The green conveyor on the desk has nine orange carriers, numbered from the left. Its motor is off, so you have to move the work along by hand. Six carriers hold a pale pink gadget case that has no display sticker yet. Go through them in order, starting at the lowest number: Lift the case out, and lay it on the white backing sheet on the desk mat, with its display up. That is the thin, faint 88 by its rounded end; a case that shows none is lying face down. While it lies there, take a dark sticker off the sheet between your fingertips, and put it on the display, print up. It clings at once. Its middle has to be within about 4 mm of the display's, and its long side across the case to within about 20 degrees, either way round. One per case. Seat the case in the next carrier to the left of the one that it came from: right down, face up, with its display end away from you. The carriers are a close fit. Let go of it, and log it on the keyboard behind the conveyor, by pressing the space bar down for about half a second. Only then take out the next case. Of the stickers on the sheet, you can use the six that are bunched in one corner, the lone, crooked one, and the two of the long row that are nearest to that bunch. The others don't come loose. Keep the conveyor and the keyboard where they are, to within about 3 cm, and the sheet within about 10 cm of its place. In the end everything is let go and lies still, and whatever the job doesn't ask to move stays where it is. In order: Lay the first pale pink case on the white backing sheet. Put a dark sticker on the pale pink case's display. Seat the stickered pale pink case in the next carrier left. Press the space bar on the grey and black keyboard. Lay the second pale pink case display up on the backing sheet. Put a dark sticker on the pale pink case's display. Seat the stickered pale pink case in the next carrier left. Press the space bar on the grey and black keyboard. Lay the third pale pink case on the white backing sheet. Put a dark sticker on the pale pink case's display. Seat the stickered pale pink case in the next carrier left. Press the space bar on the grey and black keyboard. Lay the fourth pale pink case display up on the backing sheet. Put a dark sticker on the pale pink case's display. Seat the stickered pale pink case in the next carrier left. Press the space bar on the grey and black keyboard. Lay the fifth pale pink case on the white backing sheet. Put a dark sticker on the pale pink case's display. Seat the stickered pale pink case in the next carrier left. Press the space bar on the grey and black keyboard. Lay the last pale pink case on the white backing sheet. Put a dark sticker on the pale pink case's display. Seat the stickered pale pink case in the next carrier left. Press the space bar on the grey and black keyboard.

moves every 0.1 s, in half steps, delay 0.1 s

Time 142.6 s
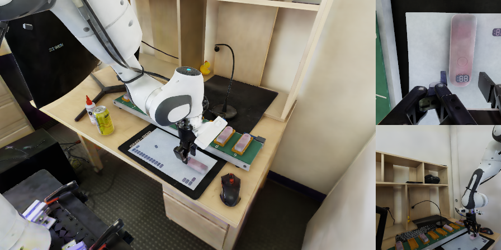C540 R502651380501600500439501420046e437503331

R526492480499498502500
R524492481
R516492484
R510496491
R504500495
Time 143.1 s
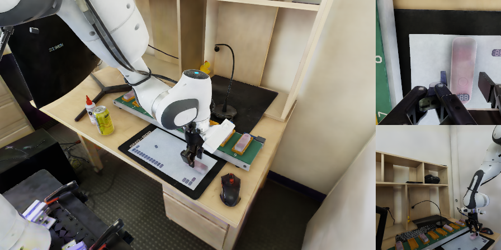C540 R507652377501600500440501420046e439504330

R501504496
R499506497
R501508498
R501506498
hold
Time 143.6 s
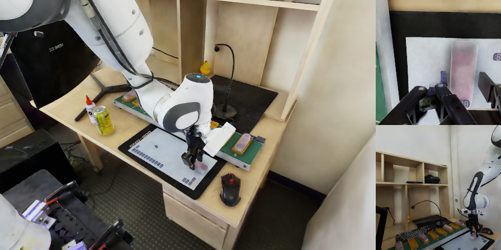C540 R507655377500600499440499420046e440505330

R502496501
R504492501
R504488501
R504488501
R502488501
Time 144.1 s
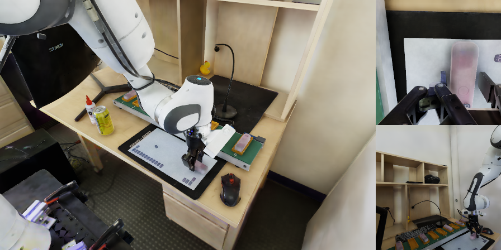C540 R507656377500600499440499420046e441506331

R502488501
R500490500
R497490501
R496492501
R494492500
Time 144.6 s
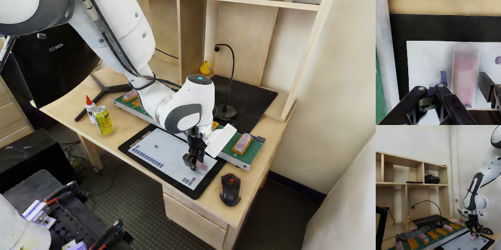C540 R508655377500600500440500420046e441506331

R494494500
R492498497
R493500495
R492500493
R494500494
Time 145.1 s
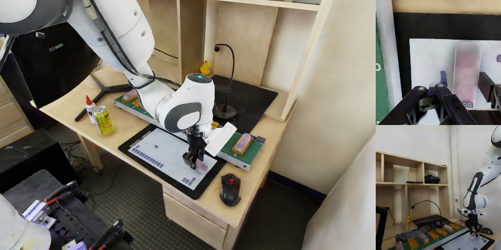C540 R507655377500600500440500420046e441506330

R495500496
hold
hold
hold
hold
R502500501500500500460
